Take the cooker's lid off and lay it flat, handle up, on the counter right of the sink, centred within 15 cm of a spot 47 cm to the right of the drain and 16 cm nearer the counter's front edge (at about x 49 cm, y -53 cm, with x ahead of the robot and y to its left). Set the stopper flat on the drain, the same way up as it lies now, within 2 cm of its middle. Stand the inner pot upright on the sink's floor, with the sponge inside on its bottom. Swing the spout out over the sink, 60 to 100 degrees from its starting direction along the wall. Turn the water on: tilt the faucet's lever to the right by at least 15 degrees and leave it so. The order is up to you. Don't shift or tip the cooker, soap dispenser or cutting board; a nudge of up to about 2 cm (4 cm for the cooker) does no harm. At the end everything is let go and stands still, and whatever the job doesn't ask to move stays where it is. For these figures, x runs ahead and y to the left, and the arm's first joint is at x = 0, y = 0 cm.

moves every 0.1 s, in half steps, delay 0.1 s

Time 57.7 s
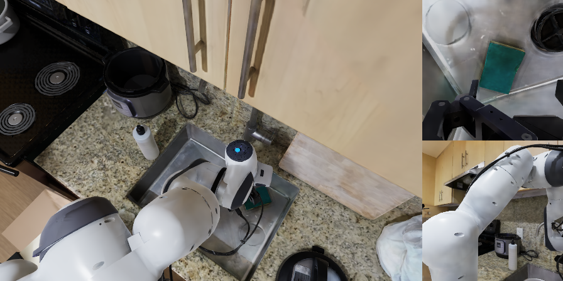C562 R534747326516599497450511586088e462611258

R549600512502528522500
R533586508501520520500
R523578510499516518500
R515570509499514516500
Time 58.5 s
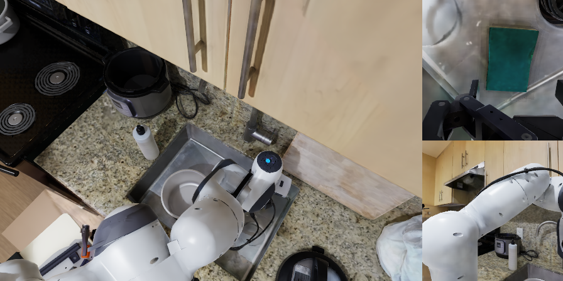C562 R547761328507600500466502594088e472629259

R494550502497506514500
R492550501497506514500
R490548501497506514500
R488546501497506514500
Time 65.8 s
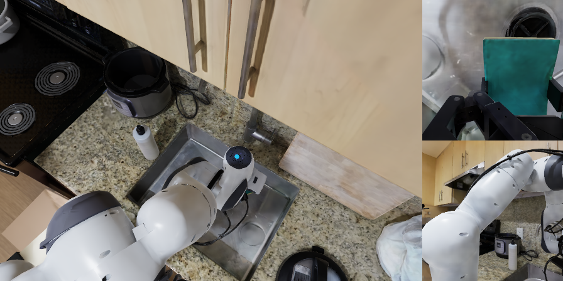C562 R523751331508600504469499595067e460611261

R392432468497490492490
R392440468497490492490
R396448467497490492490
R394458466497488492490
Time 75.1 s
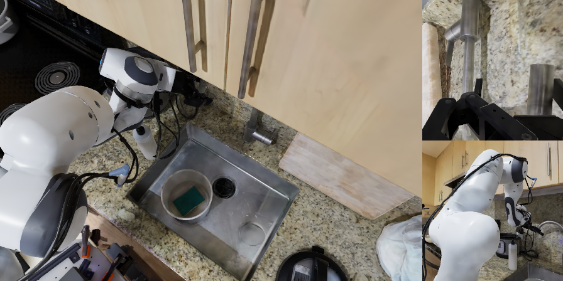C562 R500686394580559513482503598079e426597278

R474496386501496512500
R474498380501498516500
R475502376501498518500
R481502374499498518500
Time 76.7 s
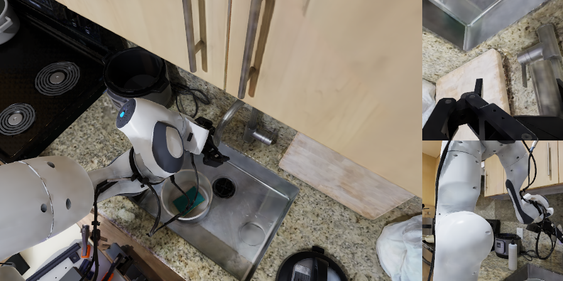C562 R511687342563577511479503598079e416581249

R506498468503496508500
R504498472503496508500
R500498474504496506500
R500498476504496506500
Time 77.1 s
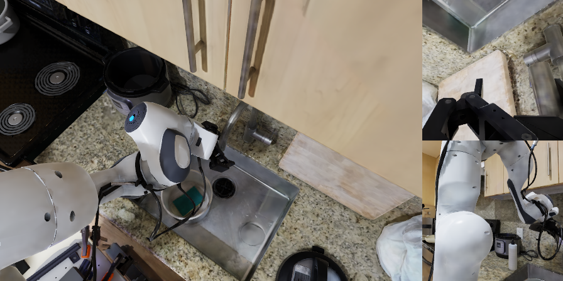C562 R515687339560579511479503598079e416581249

R500498478504496506500
R500498478504498506500
R497498480506498504500
R493498485506498504500
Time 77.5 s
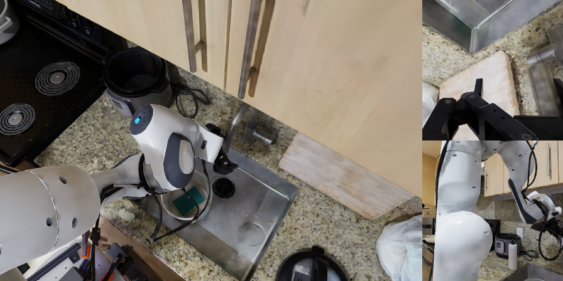C562 R517687337559580511478503598079e417581248

R489498487506498504500
R487496489504498504500
R487496491504498502500
R487496491
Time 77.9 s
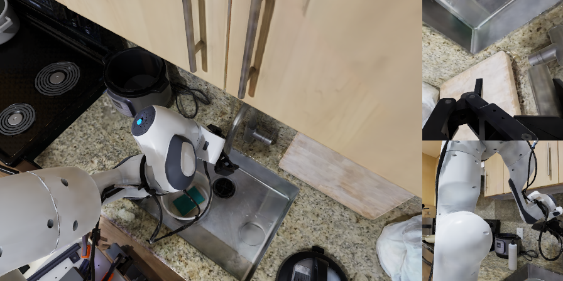C562 R517687336558581511478503598079e417581248

R489496491
R490496493
R494496496
hold
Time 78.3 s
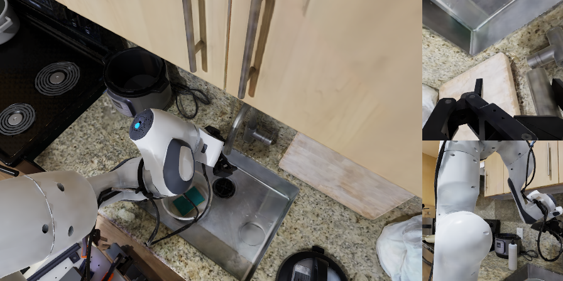C562 R516687335558581512477501597079e415580247

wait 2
R504502502
R504502502
R504502502
R504502502
R504502502
R504502502
R504502502
R504502502
R502502502
R502502502
R502502504
R502502504
R502502504
R502500504
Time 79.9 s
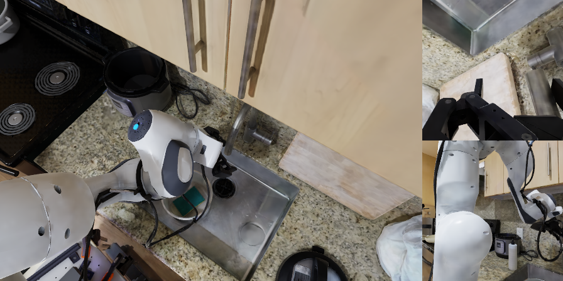C562 R515686334558581513477501597079e415580246

R502498504
R502498504
R502498504
hold
hold
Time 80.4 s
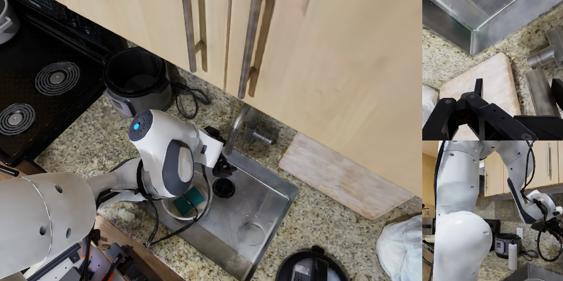C562 R516686335558581513477501597079e415580247

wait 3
R470510498
R442520498
R426526495
R423528481496496504460
R430524467490492505460
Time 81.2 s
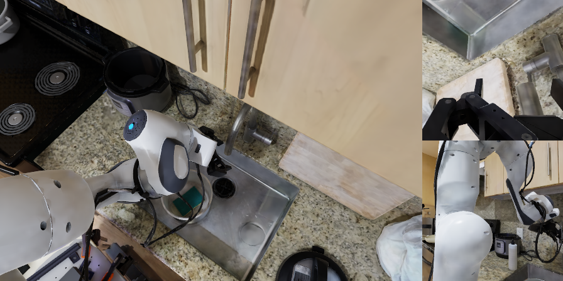C562 R510690336557581513476501597078e415580247

R461514449477486508460
R488510437469480512460
R509506430461476513460
R519506429459472515460
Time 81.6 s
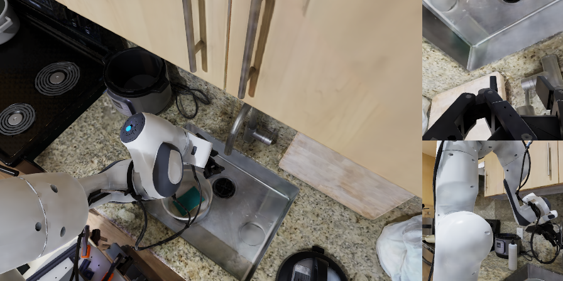C562 R507693332552585509467510594045e413580246

R528504438459468517460
R536504448461466517469
R549504465467462518478
R560508480471458518487
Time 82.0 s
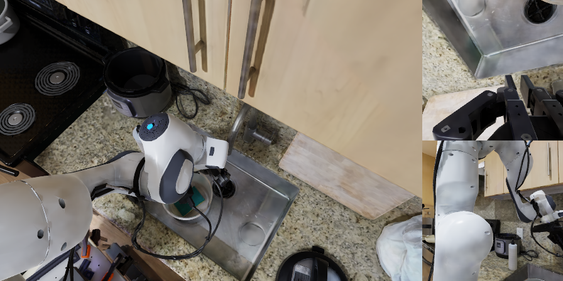C562 R512694323545589501451524584008e415580246

R573510495479454519500
R584510506485452519500
R589508516491454517500
R591506524495454518500
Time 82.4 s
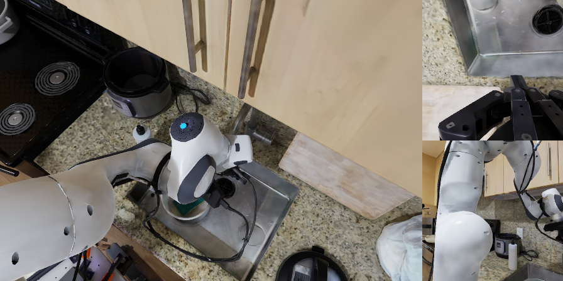C562 R523694323538593503430526567000e421582249

R586506536503456516500
R583508546509456515500
R572512559517458511500
R565516567525458510500
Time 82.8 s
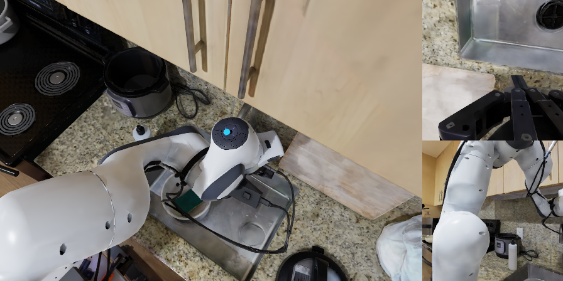C562 R536695327530594514415520549000e431587254

R555520578534462506500
R550522584540466503500
R538526587546474499500
R530526588548478497500
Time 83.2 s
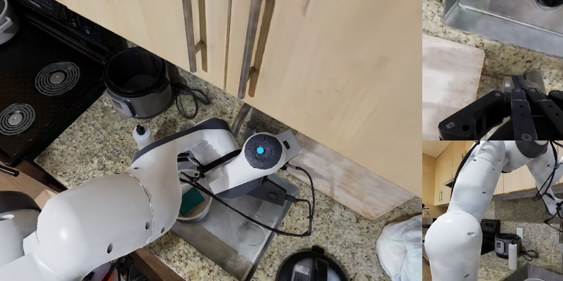C562 R544698337523591534407510534000e441592255

R520528588550482496500
R516526587553484494500
R512524587555486494500
R512524585555488494500
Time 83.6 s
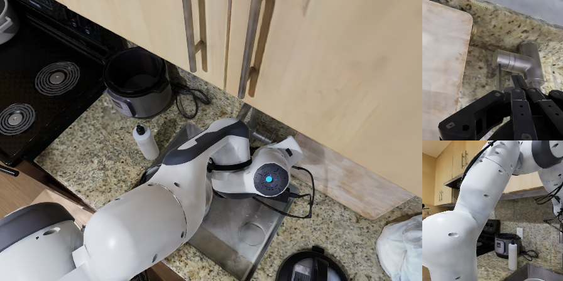C562 R546703350520579559404505526000e452599252

R514524585553488494500
R518524585553490494500
R522530590542492497500
R527536594534496498500
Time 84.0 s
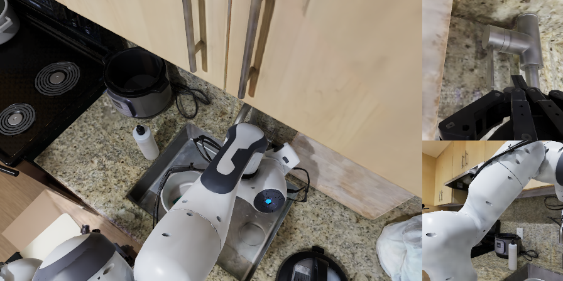C562 R546707361517561577402502520000e465611245

R527536594524498498500
R520528582516500499500
R515520569510500499500
R509508549
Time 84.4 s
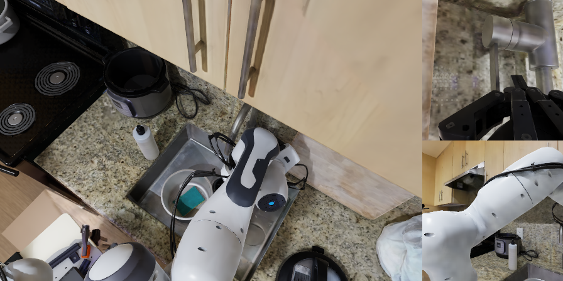C562 R550713371516552584402499519000e474625244

R504500532
R509498511
R516498497
R521500487
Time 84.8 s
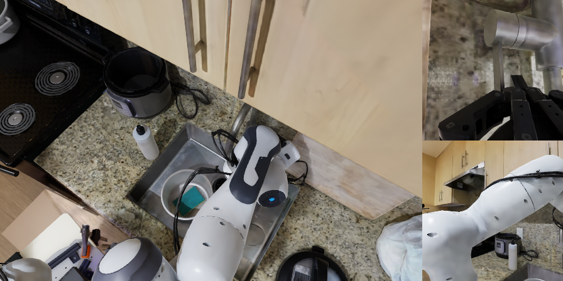C562 R552714374516550585402499520000e475629246

R521502483
R523502480
R524500478
R526500478
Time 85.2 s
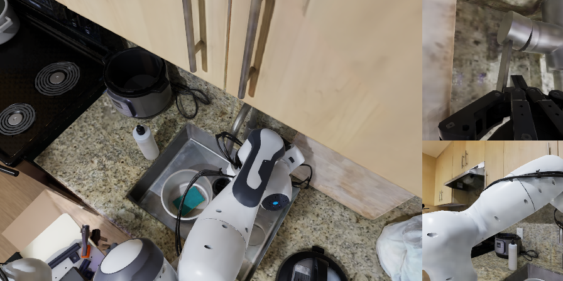C562 R556714371518550585402500521000e475629246

R524500478
R519502483
R519502485
R519502485
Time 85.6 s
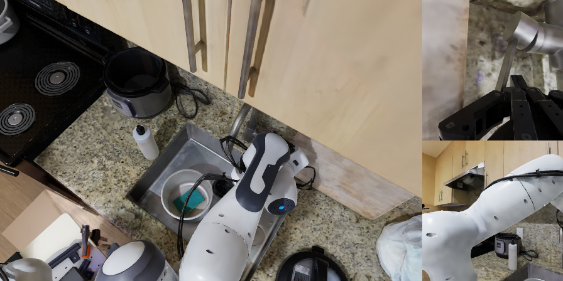C562 R557714370516549586402499519000e476629245

R519502485
R507500490
R494496496
R488482473
R483470453
R477458426492500499540
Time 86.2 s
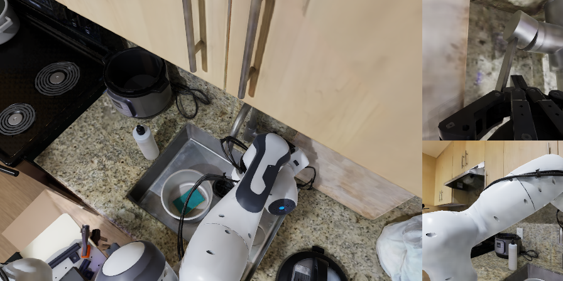C562 R557714369516549586402499519000e475629244

R473454406488500499540
R471454396484500501540
R468456389478500502540
R453460398474498506540
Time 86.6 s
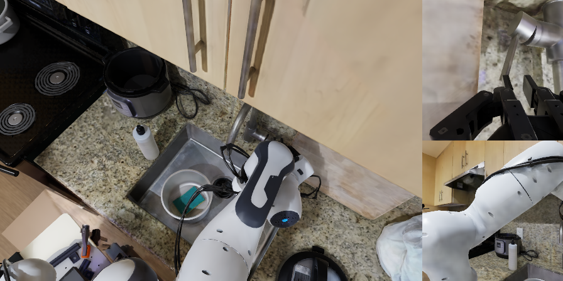C562 R558708359518550585402501521024e473622237

R440468412471496510540
R441478432473494510540
R444484438473494508540
R448490442475494508534
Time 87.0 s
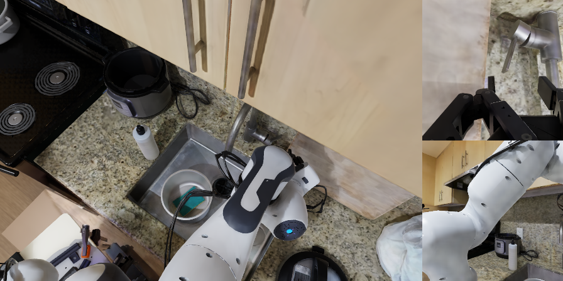C562 R557702348518557580402502521058e467611235

R452494446477496508525
R455494453479496509517
R457494459483496509508
R461494463483496509500
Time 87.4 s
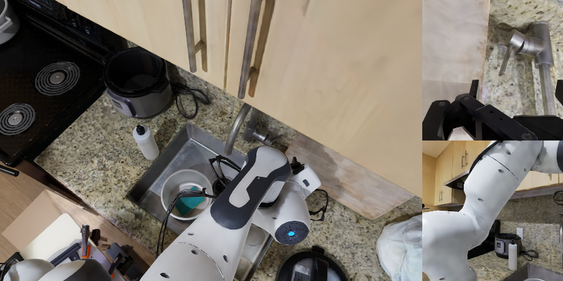C562 R555701342517562576402502520088e462605235

R460496465485496507500
R462496467485496507500
R462496469485496507500
R464496473487496507500
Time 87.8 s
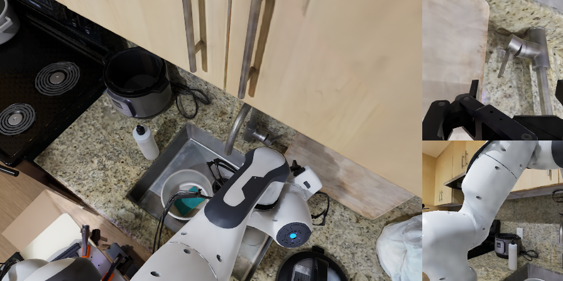C562 R554700339517565574402502520088e460603235

R464498477487498507500
R465500483489498507500
R465502485491498507500
R467502488492496505500
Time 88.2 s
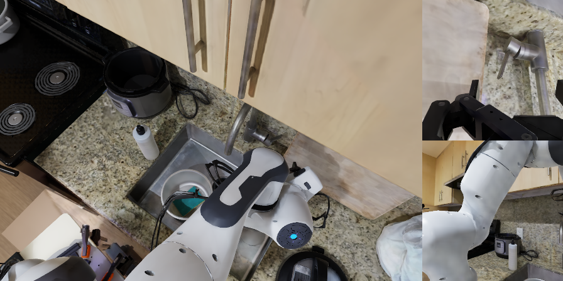C562 R554699337516566573402502520088e458601235

R469502488492496505500
R475500488492498505500
R482498493494500504500
R490496497
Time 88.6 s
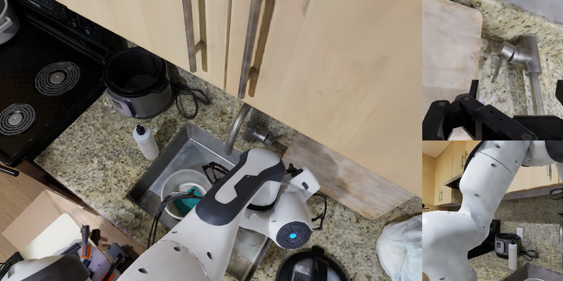C562 R551700336514569571402500519088e456600236

R494498500
hold
R502504500
R504504502
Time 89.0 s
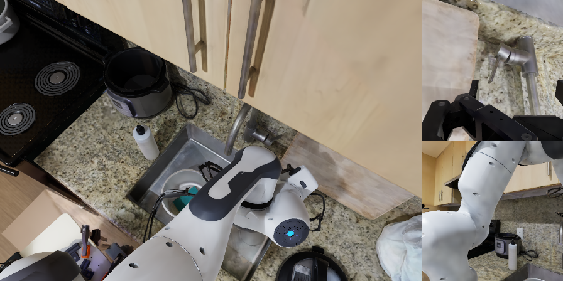C562 R549699335514570570402500519088e455598237

R506502504
R504502504
R504502504
R504502504
R504502504
R504502504
R504500504
R506500504
R506498504
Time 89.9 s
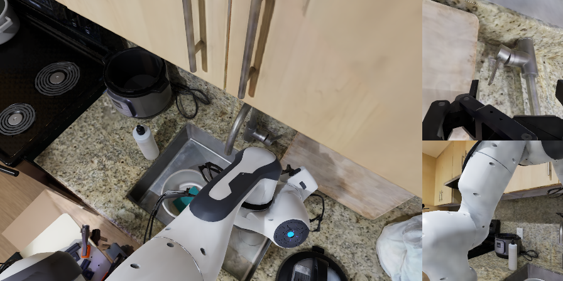C562 R549700335513570570402500519088e455598237

R506496504
R506496504
R504496504
R502498504
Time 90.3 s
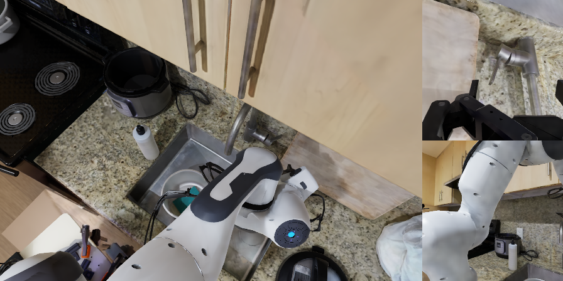C562 R550699335514570570402500519088e455599236

hold
hold
hold
hold
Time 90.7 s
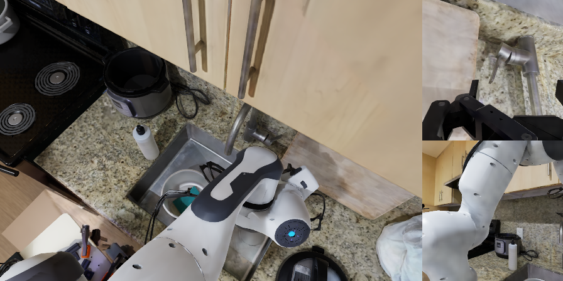C562 R550699336514570571402500519088e455599236

hold
hold
hold
hold
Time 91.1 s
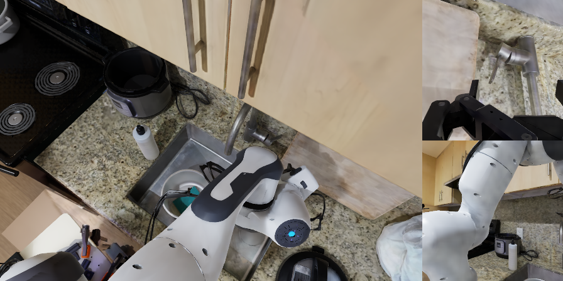C562 R550699336514570571402500519088e455599236

hold
hold
hold
hold
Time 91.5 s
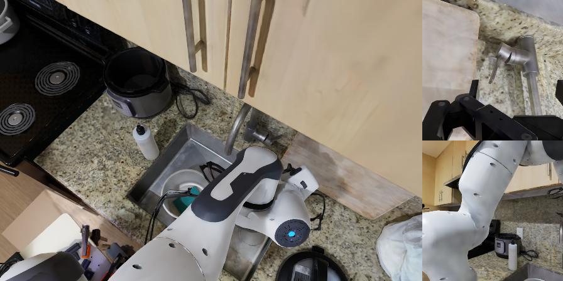C562 R550699336514570571402500519088e455599236

hold
hold
hold
hold
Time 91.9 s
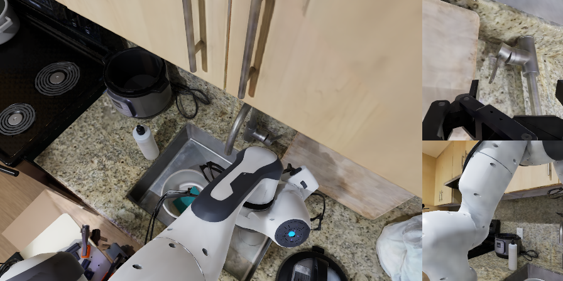C562 R550699336514570571402500519088e455599236

done
